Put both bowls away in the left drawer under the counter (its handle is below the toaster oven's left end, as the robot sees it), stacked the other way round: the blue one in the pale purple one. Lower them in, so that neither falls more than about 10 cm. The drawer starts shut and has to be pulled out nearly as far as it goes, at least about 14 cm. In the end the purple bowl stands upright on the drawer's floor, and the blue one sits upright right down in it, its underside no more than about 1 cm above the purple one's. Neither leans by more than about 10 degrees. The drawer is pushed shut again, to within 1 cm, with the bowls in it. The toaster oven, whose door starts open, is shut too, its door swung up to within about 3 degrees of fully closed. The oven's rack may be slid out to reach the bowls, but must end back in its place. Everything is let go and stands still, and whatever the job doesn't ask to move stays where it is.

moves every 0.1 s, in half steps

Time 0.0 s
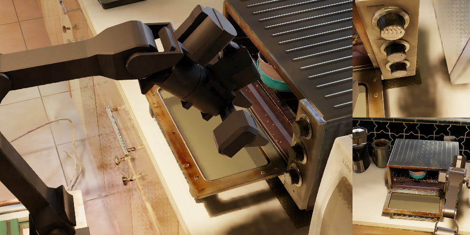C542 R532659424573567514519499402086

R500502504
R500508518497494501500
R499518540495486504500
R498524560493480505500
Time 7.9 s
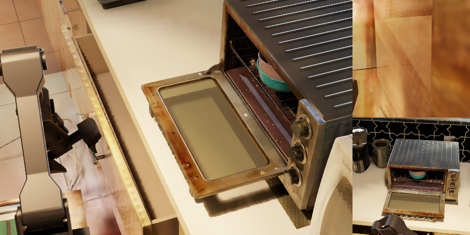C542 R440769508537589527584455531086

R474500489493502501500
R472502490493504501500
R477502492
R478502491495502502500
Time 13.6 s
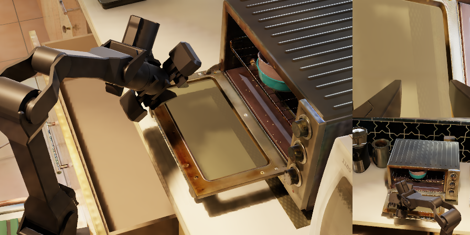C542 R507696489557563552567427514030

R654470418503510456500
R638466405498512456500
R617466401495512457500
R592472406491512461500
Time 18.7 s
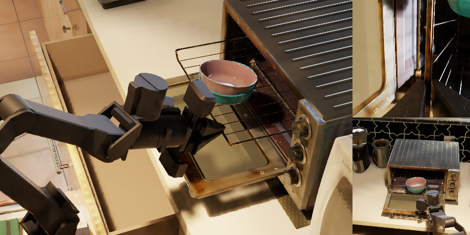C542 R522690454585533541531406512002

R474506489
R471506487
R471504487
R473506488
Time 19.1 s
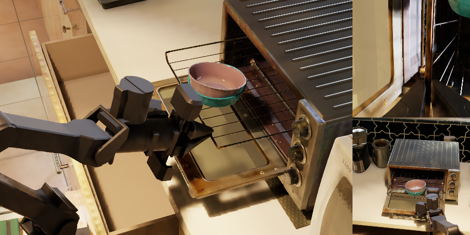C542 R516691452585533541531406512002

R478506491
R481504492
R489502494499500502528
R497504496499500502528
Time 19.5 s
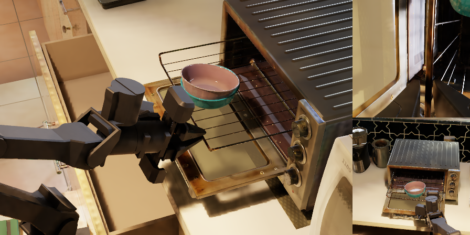C542 R513691451585534541532406513018

R499504497500500500522
hold
hold
hold
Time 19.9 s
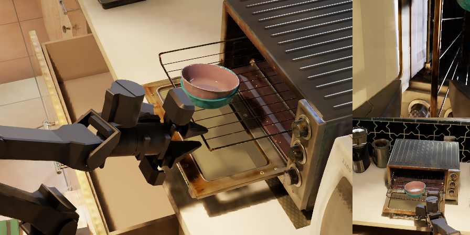C542 R513692450585534541532406512030

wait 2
R491494495
R481492490
R477492488499502502500
R474472489508510511500
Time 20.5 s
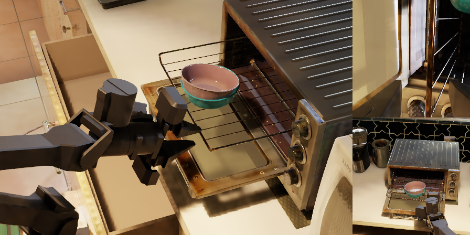C542 R509689449585535540533406512030

R471448487516516517500
R475440491522516523500
R481448497523514525500
R488460505525512526500
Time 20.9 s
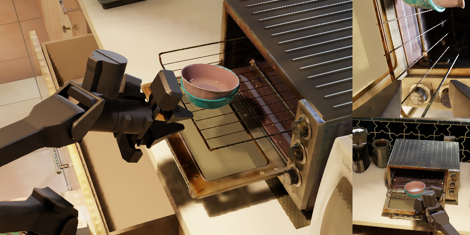C542 R505678448583542536547412494030

R493468510525512526500
R497478514522514527500
R499480515519516528500
R500484518519516528500
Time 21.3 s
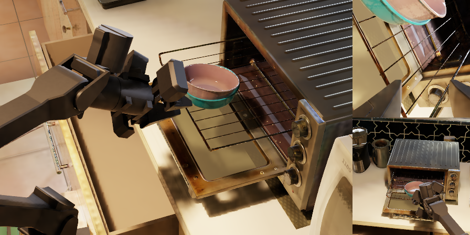C542 R504674450578552535561424476030

R502488517520520526500
R502488517518522525500
R503490520518522525500
R504488518517522523500
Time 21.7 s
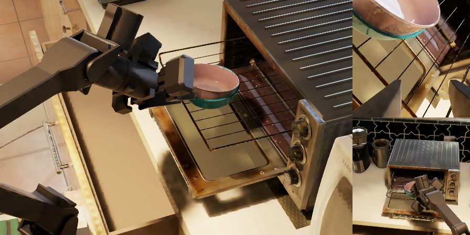C542 R505671454574561530567440457030

R504490518517524523500
R503490520517524523500
R503490520517526523500
R504488518517528523500
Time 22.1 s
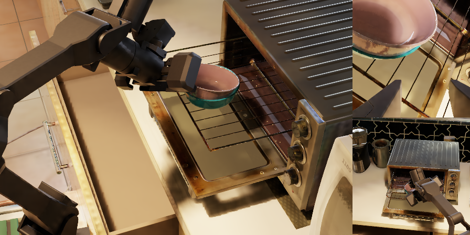C542 R505669458569568525566456439030

R504488518516528522500
R505490521517526520500
R504490522518526518500
R505490521516528517500
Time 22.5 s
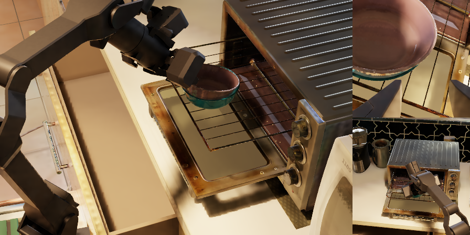C542 R506667461564574521559470425030

R505488521518530518500
R503488520518528518500
R502488522520526517500
R502488522521524520500
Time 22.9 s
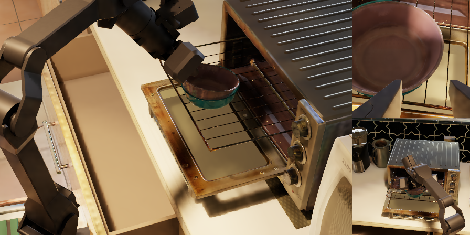C542 R507664465559579518545487412030

R505490521520524522500
R505488521520524522500
R502490522520522522500
R502494513513512514500
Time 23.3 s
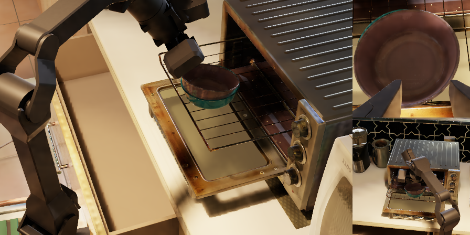C542 R507661470550584521528507404030

R500498504504504505500
hold
hold
hold
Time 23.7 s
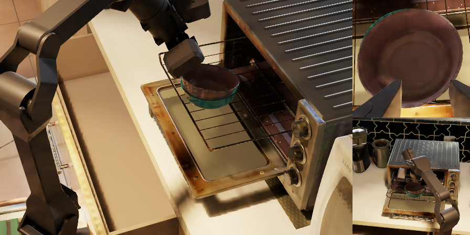C542 R507661470549585521528508404030

hold
R503504499500506504500
R508512493502520514500
R515520488502536526500
R516528482502548535500
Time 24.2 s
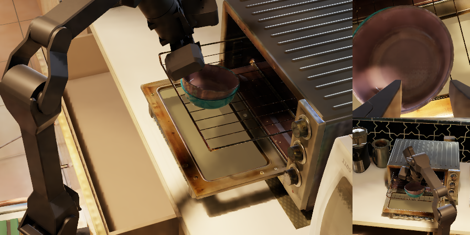C542 R510664468542590513509510401030

R517530477501552537500
R511524479500548530500
R508516484500534521500
R503506495500514509500
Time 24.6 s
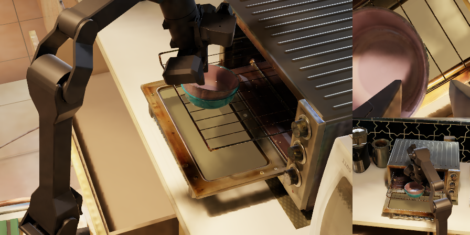C542 R512668465528596504479510403030

hold
hold
hold
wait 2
R505512498498500504500
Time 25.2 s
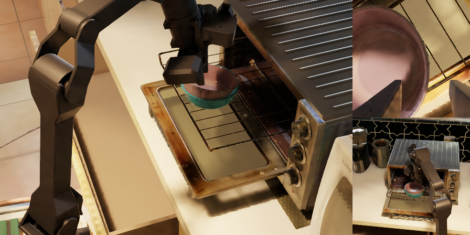C542 R512668465527596503479509403030

R508522497495500506500
R508526497495500506500
R504524500495500506500
R505522498493500505500
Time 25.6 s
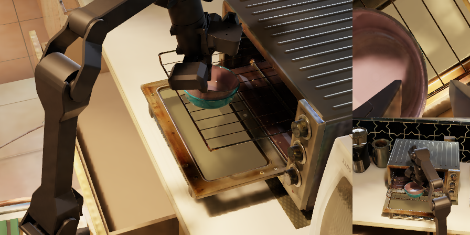C542 R513673465523597500478505403030

R504524500495500504500
R504522500
R504514500499500502470
R502502501500500500470
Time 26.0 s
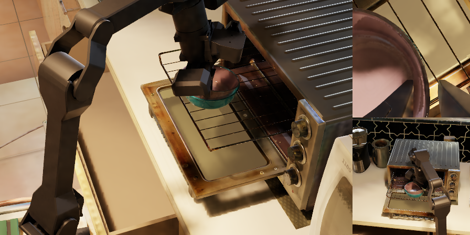C542 R514676464522598498478503402008

R500498500500500500484
hold
hold
hold
R500482500504500497498
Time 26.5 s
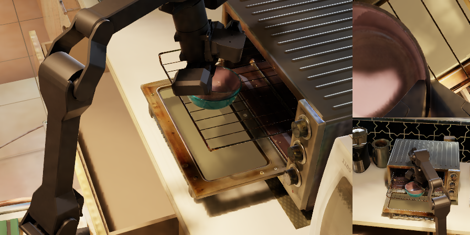C542 R514676464521598498478503402001

R498462499507500495499
R499462502518500487499
R500472500527500483499
R483474493527494483499
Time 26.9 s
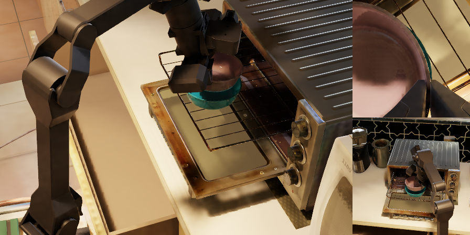C542 R514669464531595511479518404001

R468466488524488485498
R448458479515484490498
R436454471508480493498
R431450468505478494498
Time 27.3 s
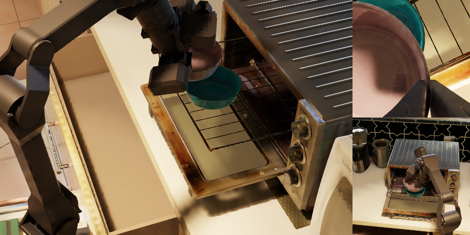C542 R505662460535591523490528404001

R430450470504478493499
R432452471503480495499
R432450471505480496499
R458470480504488497499
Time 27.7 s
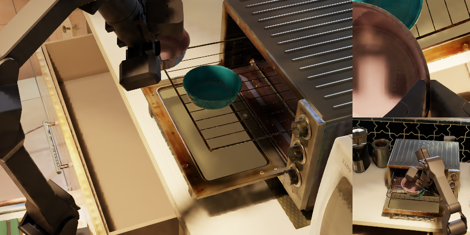C542 R492652454535589530505530405001

R486490493
hold
hold
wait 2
R502504505
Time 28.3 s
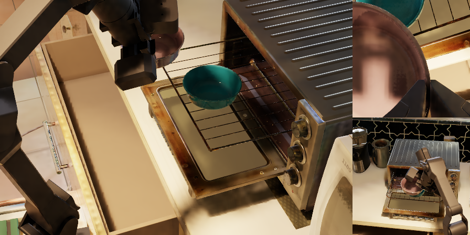C542 R490650454534588532507532405001

R501516516500498500499
R502534530499496502499
R499552545499492502499
R494570555499490502499
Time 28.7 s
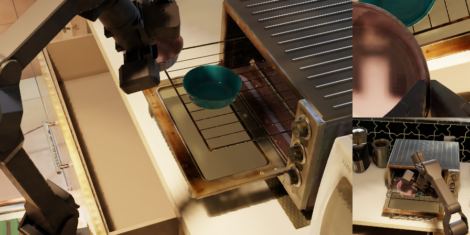C542 R490656459533589533510531406001

R486586561498490504499
R479600561498490504499
R469610558498488504499
R457618552498488504499
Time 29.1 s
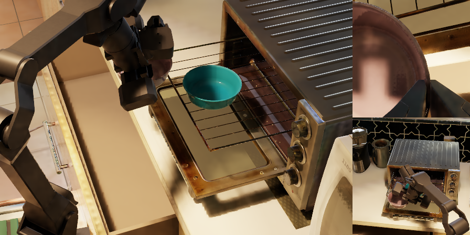C542 R484679472528590534518530406001

R448622543496486503499
R442622528496486503499
R441616514497488501499
R442608503499488502499
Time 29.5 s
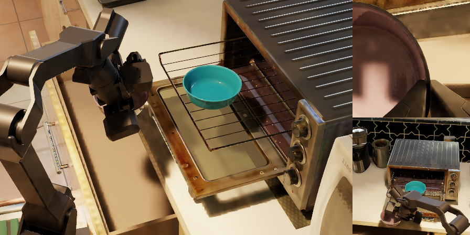C542 R473703477523591535527528408001

R445598494499488502499
R451586486497490501499
R458568485497492501499
R472548485
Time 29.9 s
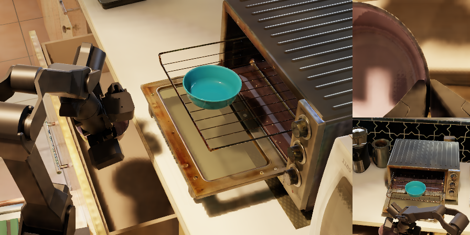C542 R464718474520592535532527409001

R485528490499498502499
R494512495
hold
hold
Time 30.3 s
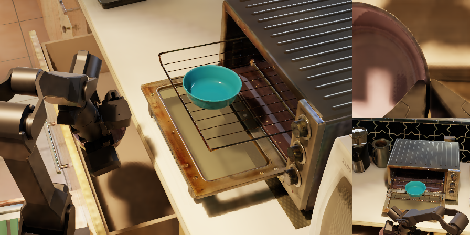C542 R462721473520592535532527409001

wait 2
R505510503
R511520506
R513526505
R513526505
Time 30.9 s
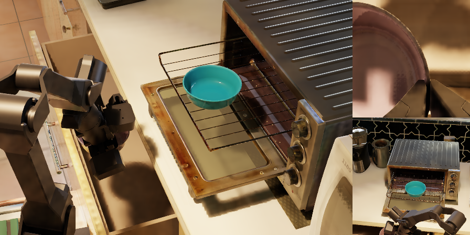C542 R465725474520592535532527409001

R513528505498500499499
R512526507
R510518503
R506520501
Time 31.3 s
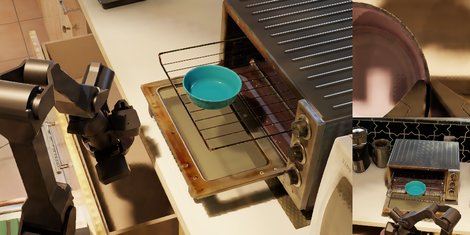C542 R467729475520592534532527409001

R506526501
R507530504
R508530502
R508530502
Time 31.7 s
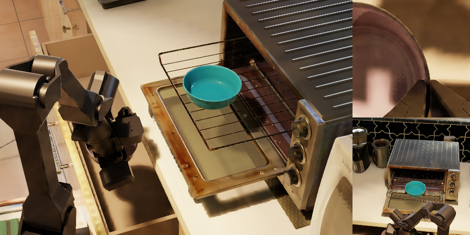C542 R468735475520592534532527409001

R508528502
R505518503
R504520502498500499499
R502526501
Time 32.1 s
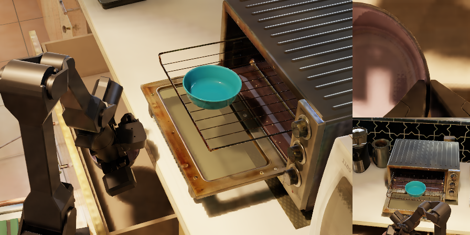C542 R469739476520592534532526409001

R502530501
R502530501
R502530501
R502530501
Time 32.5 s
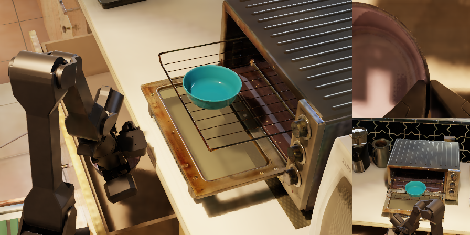C542 R469745476520592534533526409001

R501522498
R502520501
R503526499
R502530501
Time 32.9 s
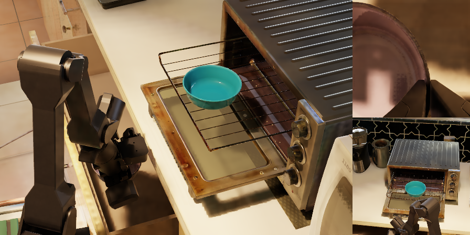C542 R470750476520592534533526409001

R502530501
R500530500
R500530500
R500520500
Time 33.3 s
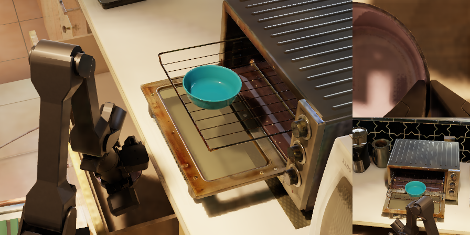C542 R470756476521592533533526409001

R502520501
R504526502
R502530501
R502530501
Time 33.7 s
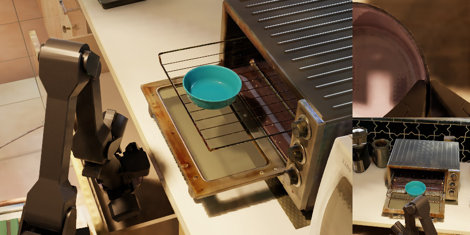C542 R471761476521592533532526409001

R502530501
R503528504
R501526503
R502528501
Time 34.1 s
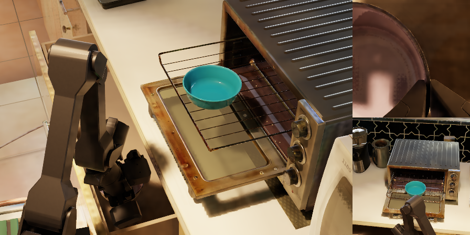C542 R471767476521592533533526409001

R500530500
R501526503
R501526503
R501528503
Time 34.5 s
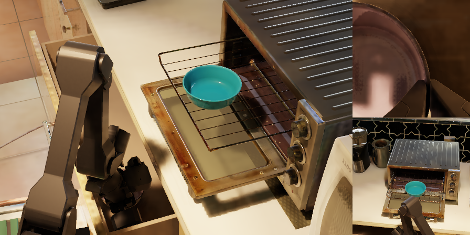C542 R471772477521592533532526409001

R500526500
R499518502
R500516500
R499508502
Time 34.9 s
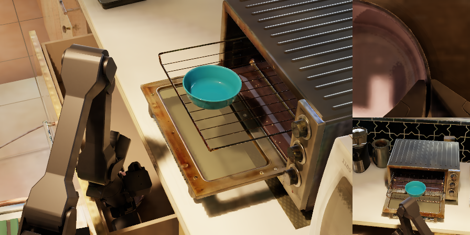C542 R471776477521592534533526409001

hold
R498502499500500500519
R499502497500500500519
R499502497500500500515
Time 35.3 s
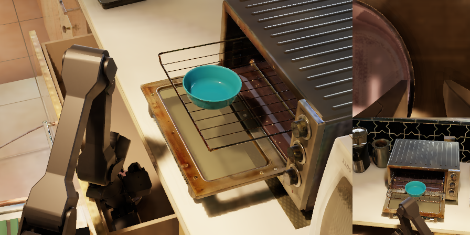C542 R471776477521592534533526409022

hold
hold
hold
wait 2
R500482500
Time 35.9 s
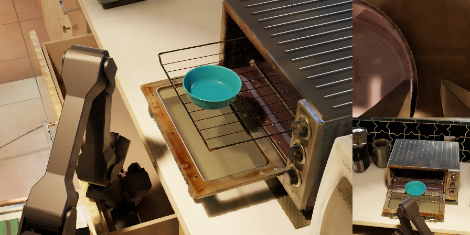C542 R471776477521592534533526409019

R500464500
R498440499
R498424499
R498414499
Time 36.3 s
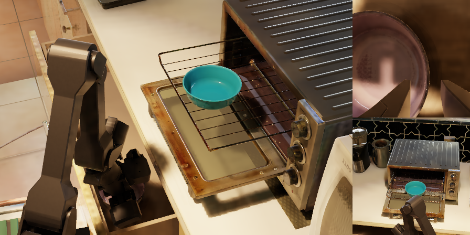C542 R471763477521592534533526409019

R497412496
R497410496
R497408496
R496404495499500502512
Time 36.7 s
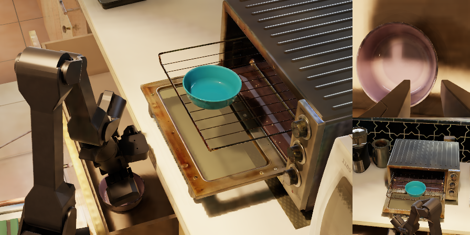C542 R470745476520592534533526409022

R496400498500500500512
R496440498500500500507
R500478500
hold
